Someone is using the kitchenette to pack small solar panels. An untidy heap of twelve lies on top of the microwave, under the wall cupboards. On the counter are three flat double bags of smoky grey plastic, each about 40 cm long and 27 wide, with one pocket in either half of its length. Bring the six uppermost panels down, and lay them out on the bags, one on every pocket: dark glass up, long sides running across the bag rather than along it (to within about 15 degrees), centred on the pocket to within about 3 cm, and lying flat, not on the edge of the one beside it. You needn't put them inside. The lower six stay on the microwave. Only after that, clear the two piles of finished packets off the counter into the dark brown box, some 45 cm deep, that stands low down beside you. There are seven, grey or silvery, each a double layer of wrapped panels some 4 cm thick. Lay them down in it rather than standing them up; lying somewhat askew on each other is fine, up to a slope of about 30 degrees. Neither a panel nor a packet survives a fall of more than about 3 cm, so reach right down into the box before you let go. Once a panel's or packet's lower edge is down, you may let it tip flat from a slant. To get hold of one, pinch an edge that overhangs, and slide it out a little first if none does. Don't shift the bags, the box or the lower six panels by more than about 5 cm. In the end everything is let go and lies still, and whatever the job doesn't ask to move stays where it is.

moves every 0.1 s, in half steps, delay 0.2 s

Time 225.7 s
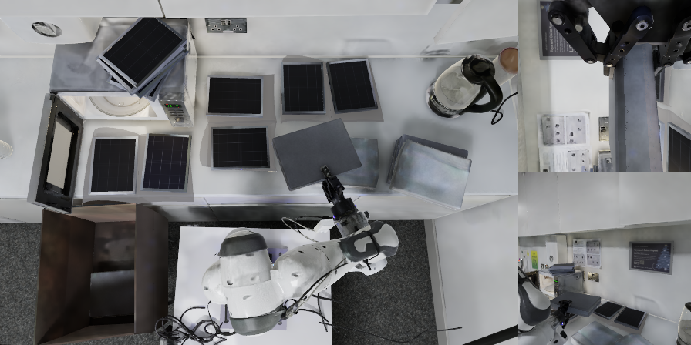C575 R558797331456504590502400505044e501717245

R389396491510478496490
R376390490510474496490
R398410490509480495490
R425436490509486495490
R449458489507494496490
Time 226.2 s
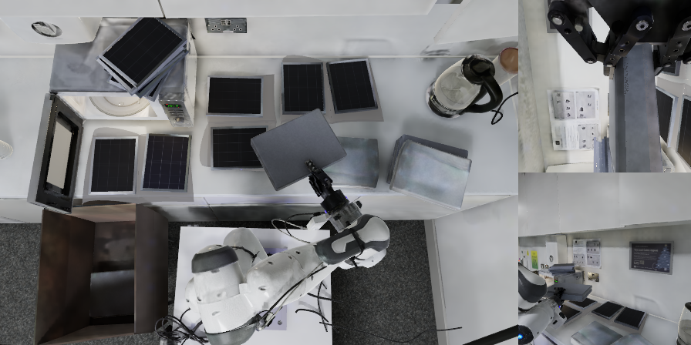C575 R543784332444504583501400505044e487720239

R464470492508496497490
R471474492509496499490
R474474492509496499490
R478474495508498497490
R485480495506500499490
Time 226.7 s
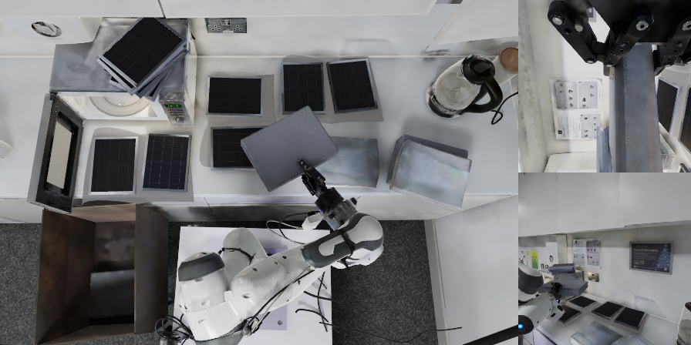C575 R538780331441505580499400505044e480722235

R493486497
R499492498
R506496501
R507498503
R508500505
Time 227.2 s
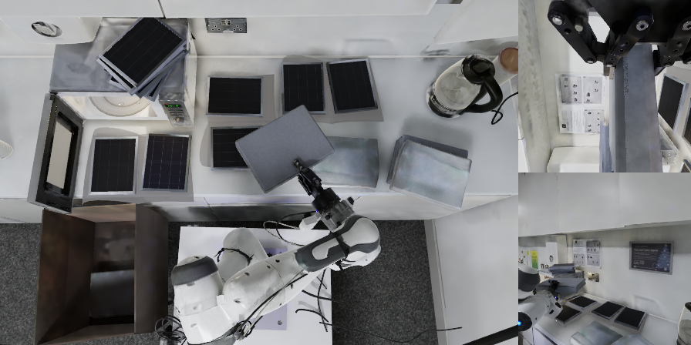C575 R535777330440503580498400502044e477724233

R505500504
R504500502
R504502502
R504502502
R504502502
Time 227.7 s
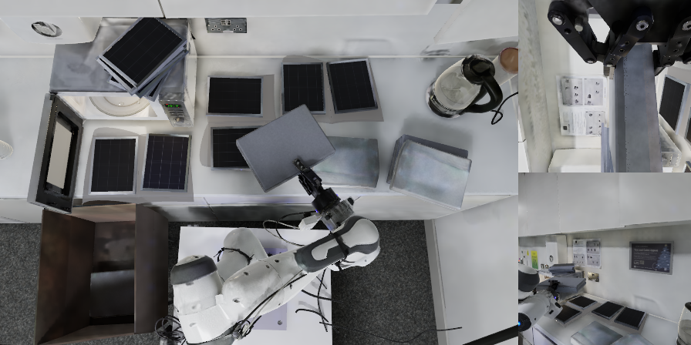C575 R535777330440503580499400502044e476724234

hold
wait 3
R498498501501498497490e504498500
R490500506498492497490e509498499
R475502513496484493490e518494496
R457506522492474491490e529492494
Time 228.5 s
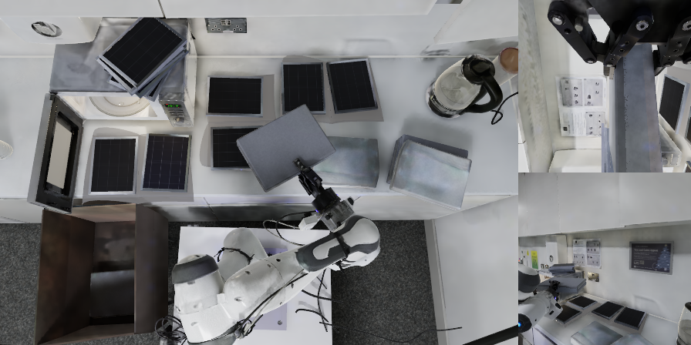C575 R535777330440502580499400503044e477723234

R438510529488462488490e541488491
R421514535484452486490e554486492
R404518536480444482490e565482495
R391522537477436479490e571482501
R378522535475430475490e575480508
